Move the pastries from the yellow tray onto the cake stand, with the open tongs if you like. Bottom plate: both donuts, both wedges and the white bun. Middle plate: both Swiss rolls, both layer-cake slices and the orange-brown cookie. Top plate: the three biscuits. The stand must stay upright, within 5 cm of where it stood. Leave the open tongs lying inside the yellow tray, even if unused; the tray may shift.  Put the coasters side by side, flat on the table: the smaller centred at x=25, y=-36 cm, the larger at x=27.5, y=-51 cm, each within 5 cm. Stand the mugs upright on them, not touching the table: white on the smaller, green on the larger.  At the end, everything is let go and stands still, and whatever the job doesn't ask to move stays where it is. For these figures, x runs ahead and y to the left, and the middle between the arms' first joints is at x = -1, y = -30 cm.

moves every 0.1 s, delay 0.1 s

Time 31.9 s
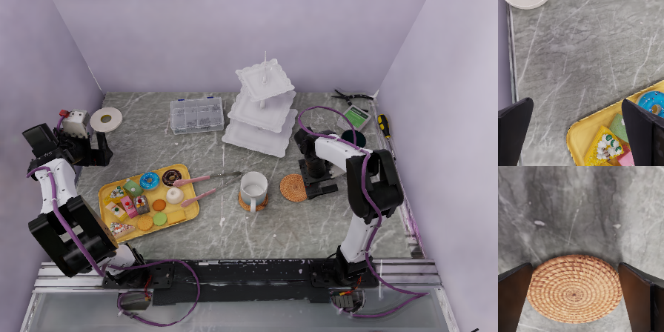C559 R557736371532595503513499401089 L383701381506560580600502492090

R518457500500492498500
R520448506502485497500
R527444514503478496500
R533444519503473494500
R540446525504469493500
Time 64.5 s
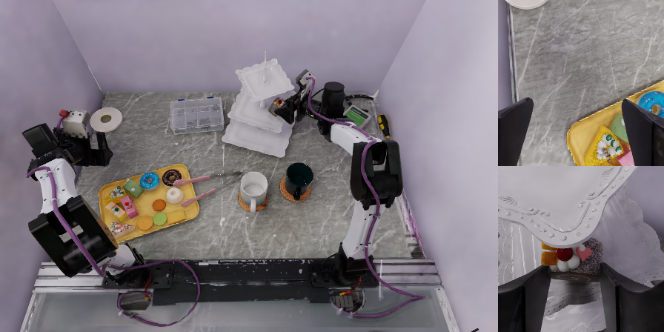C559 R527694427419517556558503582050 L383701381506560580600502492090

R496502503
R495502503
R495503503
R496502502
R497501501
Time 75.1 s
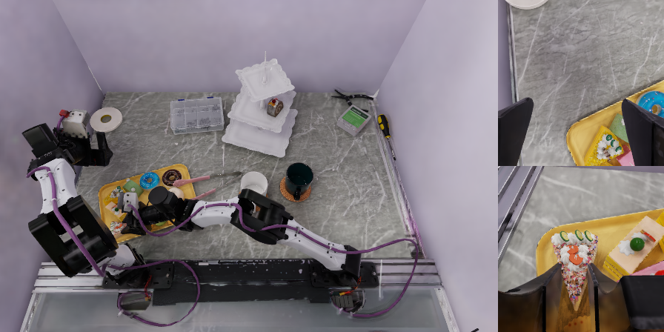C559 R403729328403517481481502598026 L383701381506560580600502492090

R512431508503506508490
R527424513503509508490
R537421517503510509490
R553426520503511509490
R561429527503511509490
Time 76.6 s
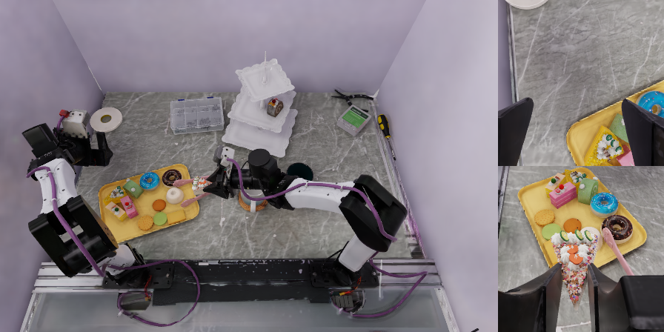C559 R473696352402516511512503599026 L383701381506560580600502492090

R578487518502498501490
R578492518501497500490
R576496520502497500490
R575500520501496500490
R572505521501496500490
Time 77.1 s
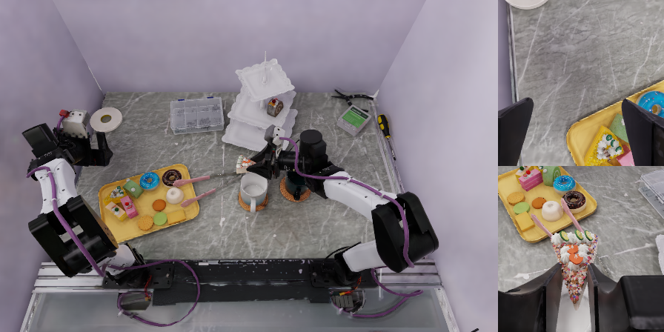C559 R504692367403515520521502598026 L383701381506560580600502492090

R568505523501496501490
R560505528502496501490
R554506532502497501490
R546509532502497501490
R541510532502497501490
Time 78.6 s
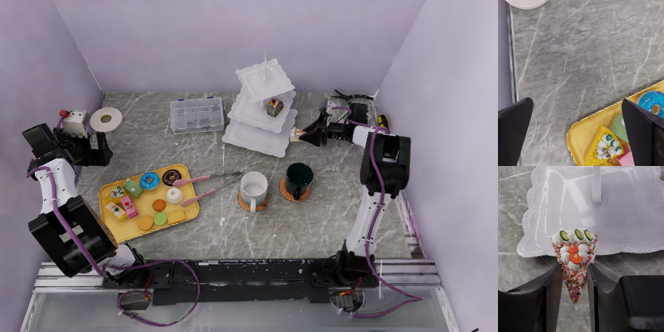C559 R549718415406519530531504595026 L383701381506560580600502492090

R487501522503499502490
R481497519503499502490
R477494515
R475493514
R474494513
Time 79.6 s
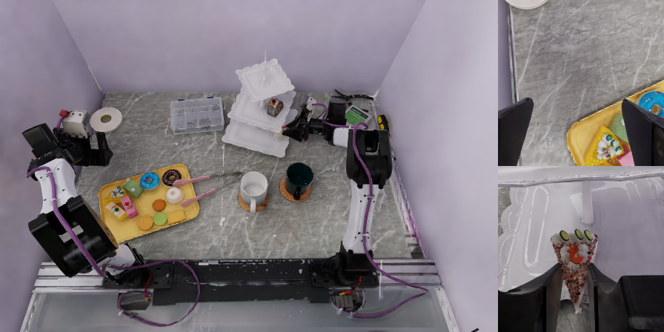C559 R534723424406517529530504595026 L383701381506560580600502492090

R483505510502500501490
R486506508
R492503506
R496501505
R498498504
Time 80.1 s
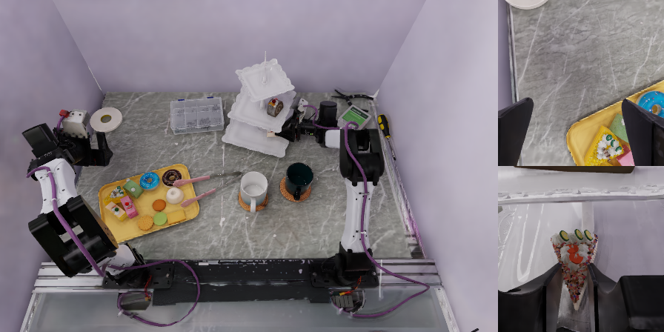C559 R528726426405516528529502596026 L383701381506560580600502492090

R498498504
R498498503
R499498503
R499498503
R499498502
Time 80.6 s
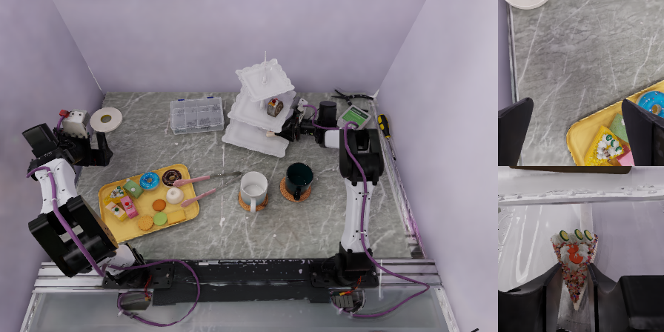C559 R528726426406516529530503595026 L383701381506560580600502492090

R499498502
hold
hold
hold
hold
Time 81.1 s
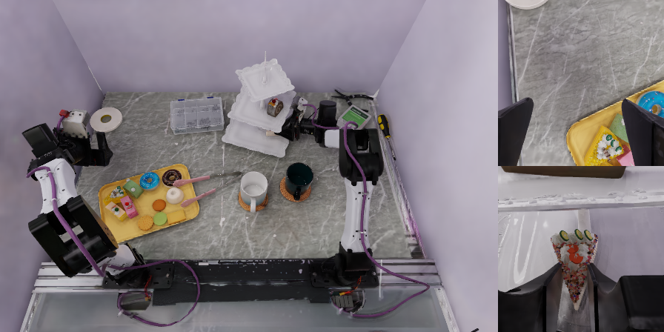C559 R528726427406516529530502595026 L383701381506560580600502492090

R499498499499499500514
R500498499499499500514
R505493497499499500512
R511490494
R517488491
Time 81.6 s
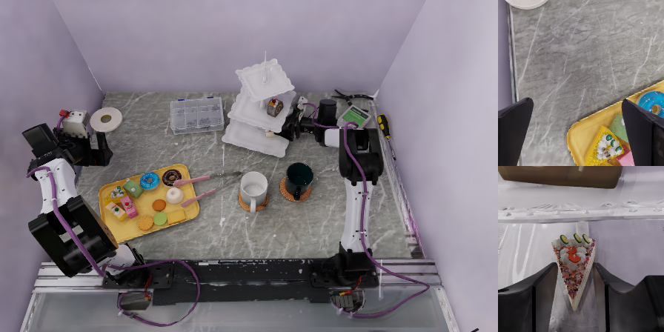C559 R528725427406516529530503595038 L383701381506560580600502492090

R521483488
R528480487
R531477486503498501500
R531478483503497500500
R529483479502497500500
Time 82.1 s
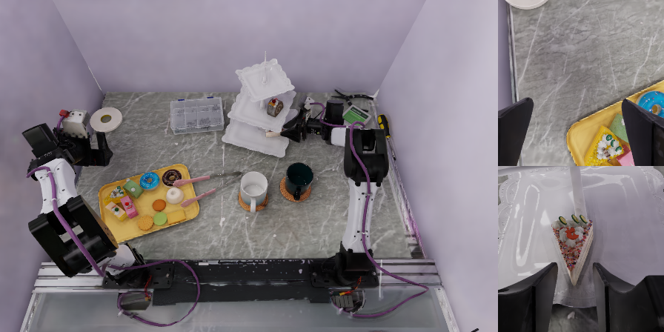C559 R535725426406517530531505595039 L383701381506560580600502492090

R524480471499499498500
R521475464498500496500
R512463452498501493500
R506455447499503490500
R495456441498504489500
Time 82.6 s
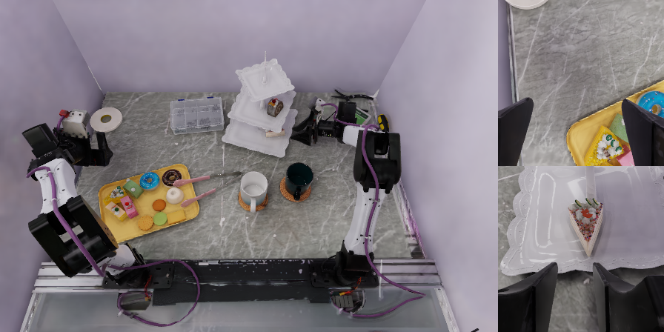C559 R542719417407522530532506595039 L383701381506560580600502492090

R486461440497505489500
R475473442496504489500
R468482444494504490500
R464489449493504491500
R465492452492506492500
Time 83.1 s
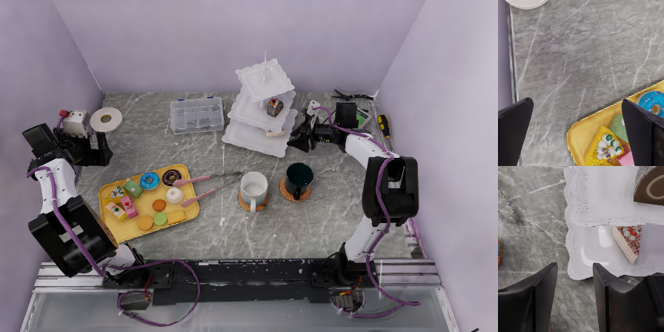C559 R534703398411533533535500594039 L383701381506560580600502492090

R462494454493506493500
R459495454493507493500
R457496458494507493500
R457496462496507493500
R457499466497507494500
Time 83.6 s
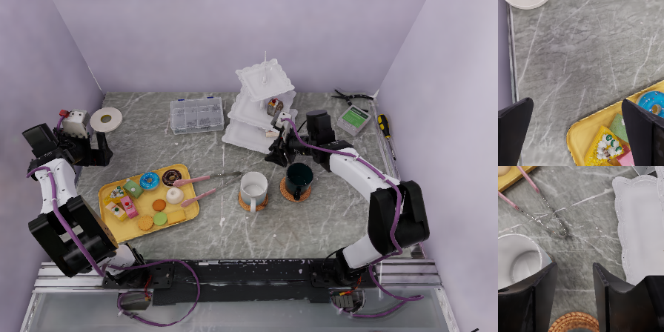C559 R514699380414542530534502594039 L383701381506560580600502492090

R457501467497508494500
R455503469497508494500
R453501472498508495500
R449500475500507496500
R444499479500507496500
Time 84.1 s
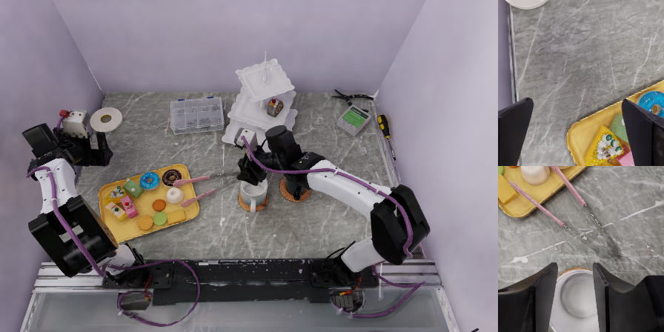C559 R493700363418551527533503594039 L383701381506560580600502492090

R436504479500507496500
R431507477500507495500
R430510477500506495500
R431513478499506495500
R438516482499506495500
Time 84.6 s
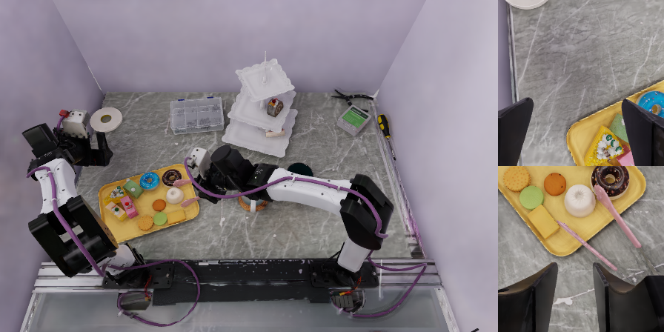C559 R464704348421557524530502595039 L383701381506560580600502492090

R443519485499505494500
R452520489499505494500
R457520491499504495500
R466519494499504495500
R471517496500504496500
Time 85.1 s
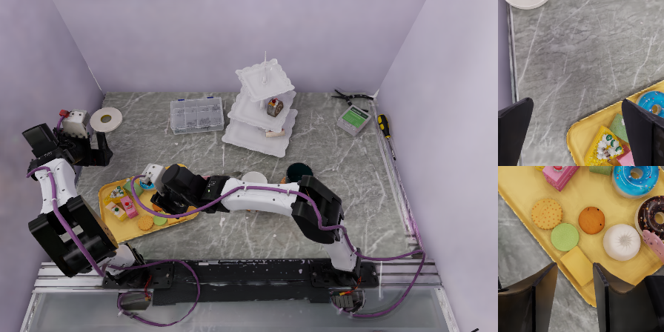C559 R440712340425562523530502595039 L383701381506560580600502492090

R477514498500503497500
R481511499500503498500
R490506501500503498500
R497502503501503499500
R502499504
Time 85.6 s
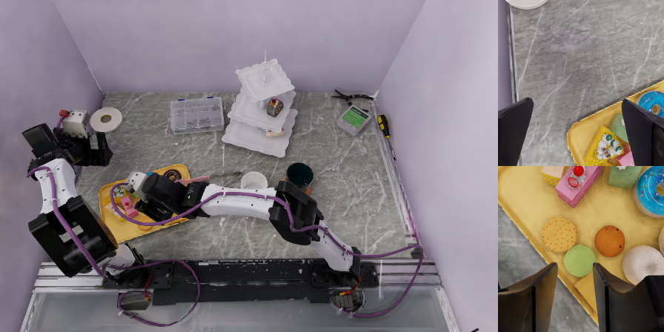C559 R430717338426564523531502595039 L383701381506560580600502492090

R503497504
R502497504
R502497504
R502498503
R502497502
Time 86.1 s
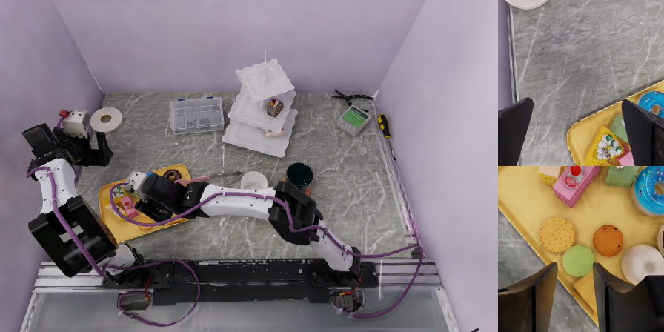C559 R430718338427564524532501595039 L383701381506560580600502492090

R501497501
R501498501
R501497500
R500497500
R500498500
R500498500
R500498500
R500497500
R500498500
R500498500
R500498500
R500498500
R500498500
R500498500
R500498500
R500498500
hold
R497508501500500500520
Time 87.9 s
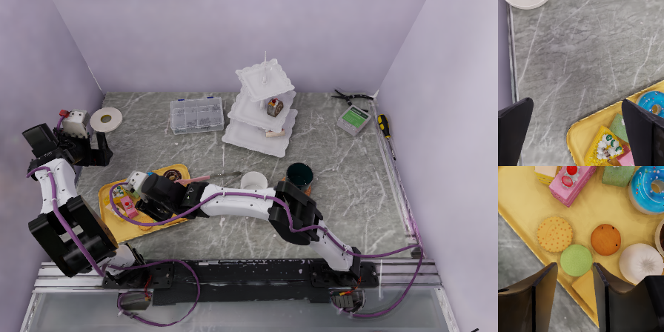C559 R431718339428564525533501594039 L383701381506560580600502492090

R494518501500500500520
R493527501500500501515
R491534501
R493543501
R495548500
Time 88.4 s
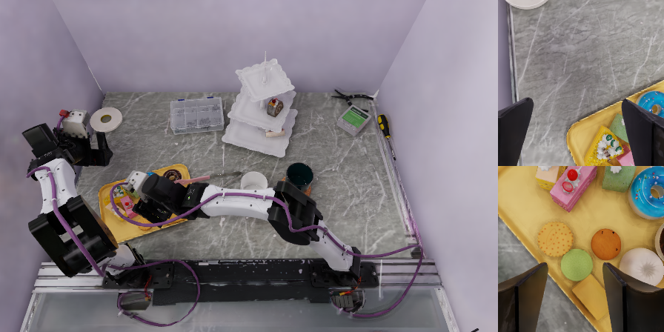C559 R429718339426562526533501594058 L383701381506560580600502492090

R498548499
R500545499499500497500
R500536499
R499529499
R499526499
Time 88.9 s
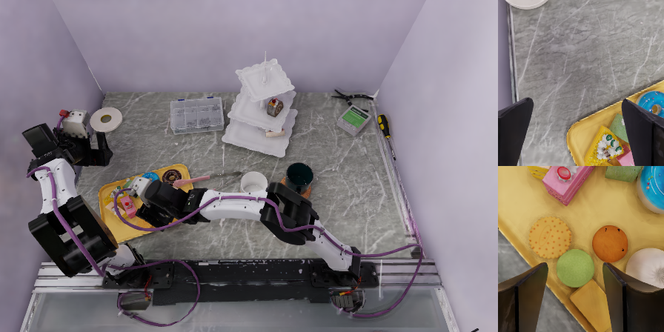C559 R429726339426563526533501594058 L383701381506560580600502492090

R499525499
R500526499499500497500
R501525498499500497500
R502519498499500497500
R501507499
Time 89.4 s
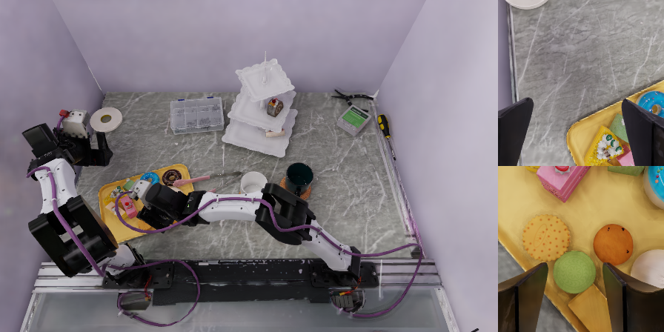C559 R429732339427564525533501594058 L383701381506560580600502492090

R498496499
R499496499
R499496499
R499496499
R499496499
R499496499
R499496499
R499496499
R499496499
R499496499
R499497499
R499497499
R499497499
R499497499
R499497499
R499497499
R499497500
R499497500500500500493
R500497501500500500493
R500498502500500500486
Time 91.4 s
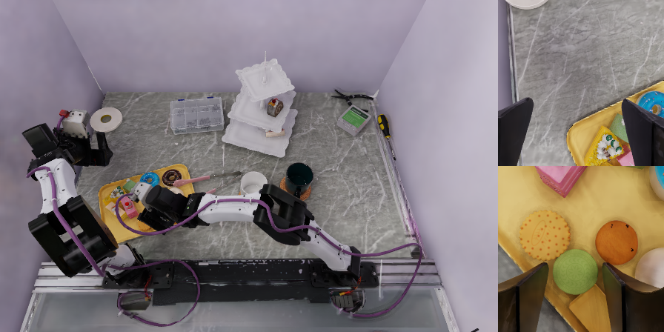C559 R429733338428564525533500594055 L383701381506560580600502492090

R501498504500500500486
R501498504500500500486
R500498504500500501486
R500498503500500501493
R500498502500500501493
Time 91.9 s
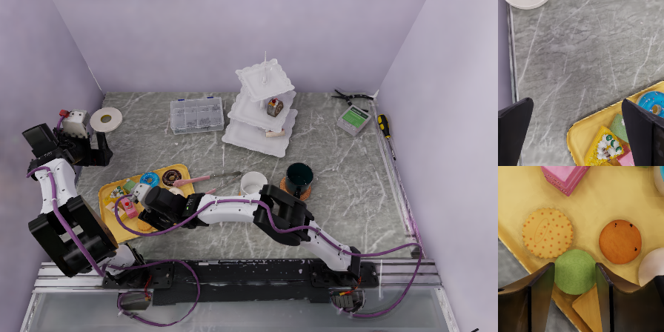C559 R429733338428565525533501594043 L383701381506560580600502492090

R500499502500500501493
R500499501
R500499502
R500499502
R500499502
R500499502
hold
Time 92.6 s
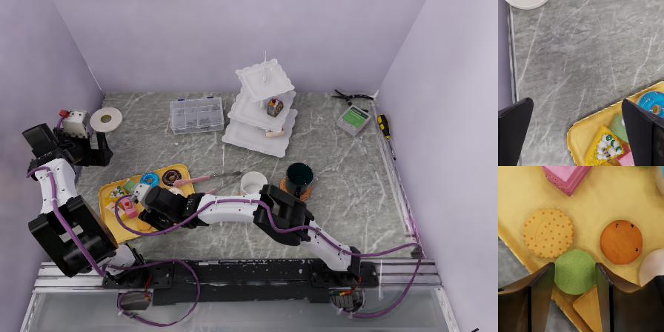C559 R429733338428565524532501595043 L383701381506560580600502492090

hold
hold
hold
hold
hold
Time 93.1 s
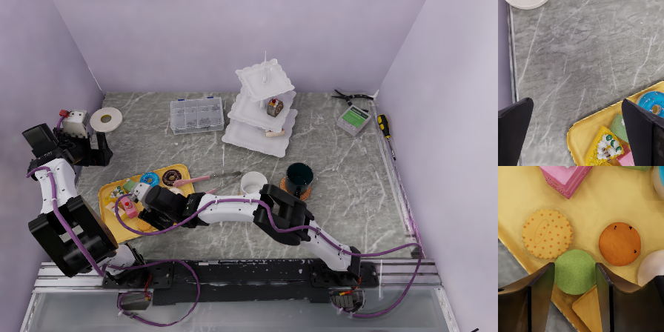C559 R429733338427564524532501595043 L383701381506560580600502492090

R501491500501500501490
R501482500501500502490
R502468499502500505490
R502455499502500506490
R512447506502504505490
R520444512501507503490
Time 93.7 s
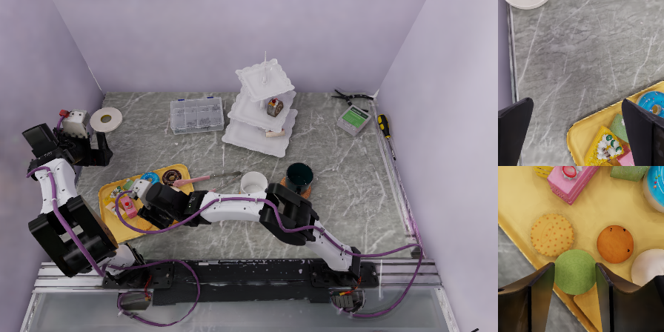C559 R429725338424560525532502595043 L383701381506560580600502492090

R536446523500511499490
R550451532499515496490
R560457538499517494490
R565462539498518493490
R566466539498518493490
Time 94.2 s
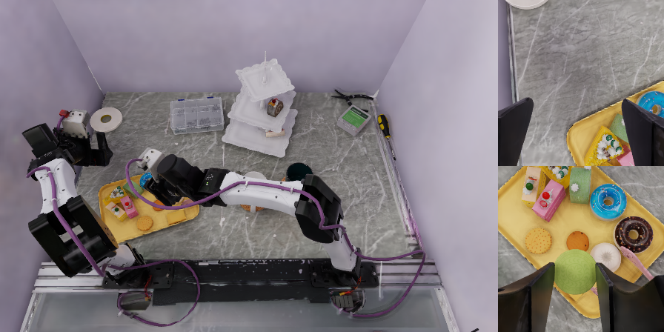C559 R440698349424554536544502590043 L383701381506560580600502492090

R566469538497518493490
R567473539496518492490
R567474540496518492490
R566472541496517493490
R563466542497517495490
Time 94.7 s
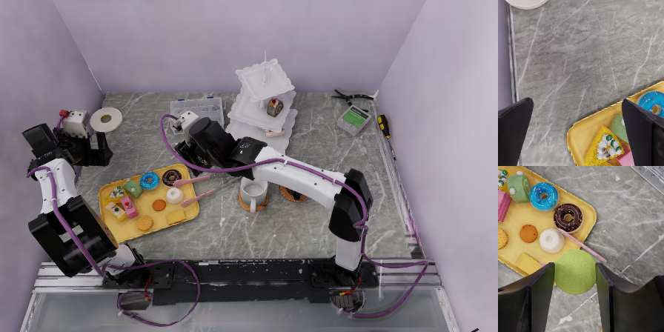C559 R463682366435556551562501578043 L383701381506560580600502492090

R563463543498516496490
R562463543498516497490
R560468542498515497490
R558473541497514496490
R552480539496512496490
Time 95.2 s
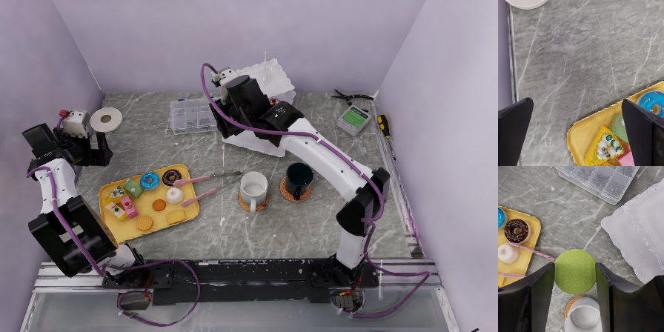C559 R487666387448555565579502561043 L383701381506560580600502492090

R546487539496510496490
R539503541494508494490
R534517542492507493490
R527524542492505493490
R523524540493504494490
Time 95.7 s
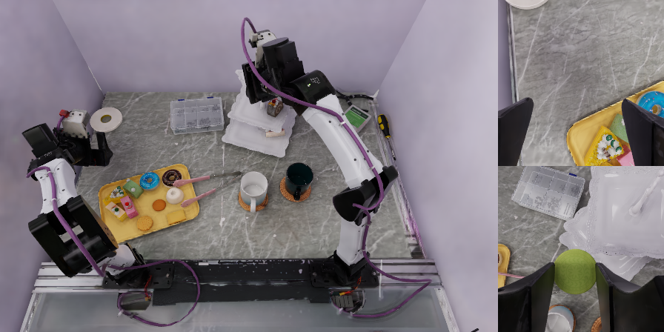C559 R506652405459551575588503547043 L383701381506560580600502492090

R515524537494502495490
R509525536496501496490
R500531530496500496490
R495537525496499496490
R491537520496498496490
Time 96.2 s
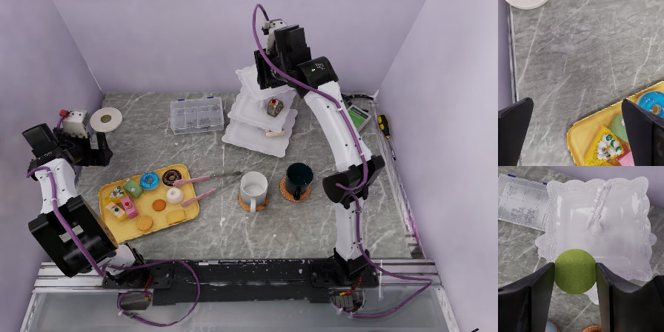C559 R513656418464553577591502541043 L383701381506560580600502492090

R489535518498498497490
R492536514497498497490
R494537510495498496490
R496525506497498497490
R496512506
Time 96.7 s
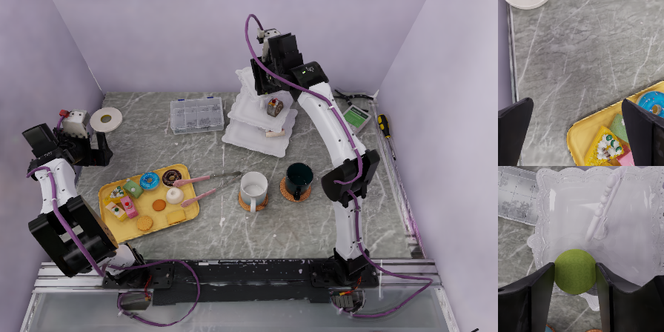C559 R511665421465556575591502541043 L383701381506560580600502492090

R497511506
R498509504
R498508504
R498509503
R498509503
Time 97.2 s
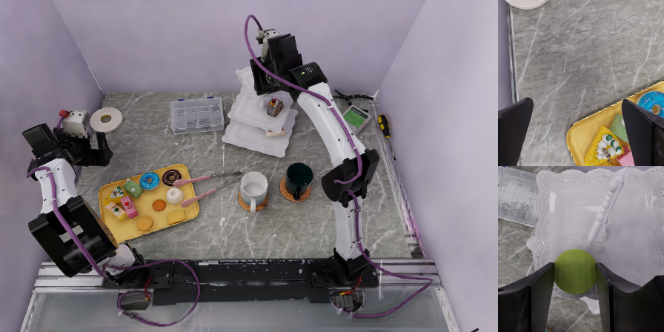C559 R511665422465556575591501542043 L383701381506560580600502492090

R498509503
R498509502
R498509502
R499508502
R499507502
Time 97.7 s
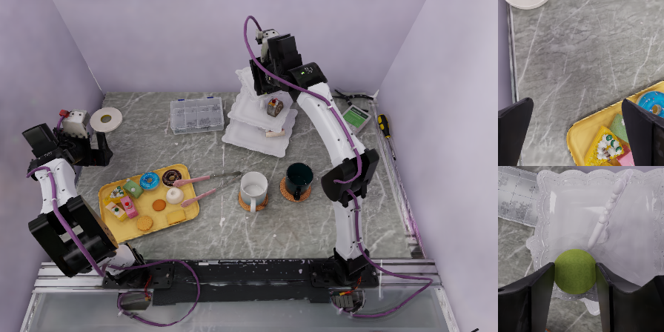C559 R511666422464556575590501543043 L383701381506560580600502492090

R499505501
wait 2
R500498499
R500498499
R500498499
R500498499
R500498499
R500498499
R500498499
R500498499
R500498499
hold
R500497499500500500514
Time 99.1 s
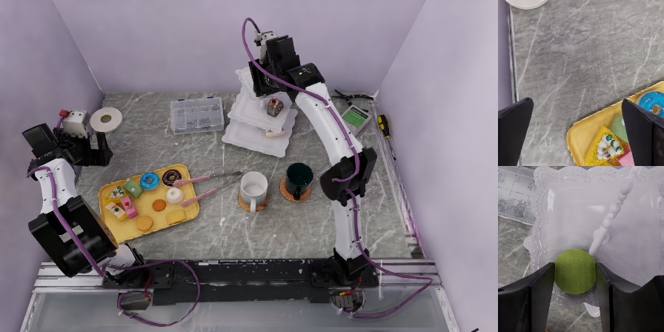C559 R510668423465557574590500543043 L383701381506560580600502492090

R500497499500500500513
R501490496500500500511
R503484494
R502479489
R501482485
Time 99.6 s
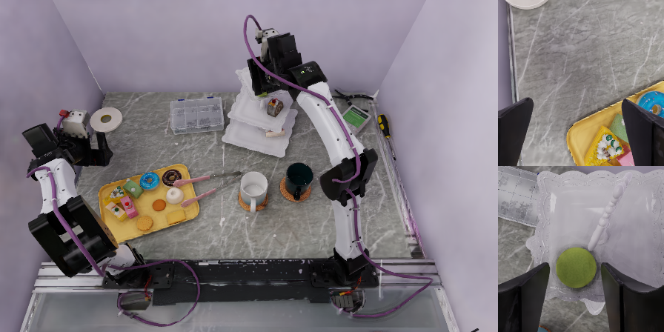C559 R511663422464555575590501543055 L383701381506560580600502492090

R493491477497498499500
R487496471497497499500
R476500461497495499500
R471497453499495500500
R469491450502496502500
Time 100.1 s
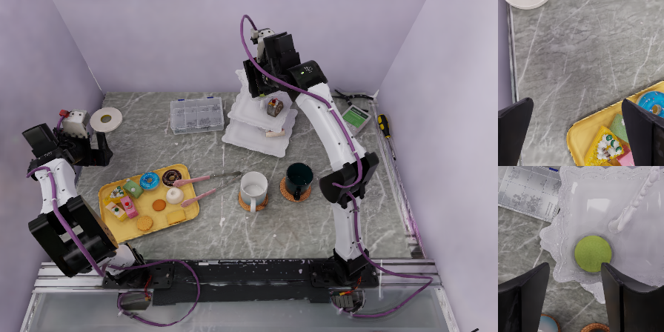C559 R506662414462558572588500547055 L383701381506560580600502492090

R468487453505497504500
R465491456506498505500
R462497458505499505500
R455507455504499504500
R451512452503498504500
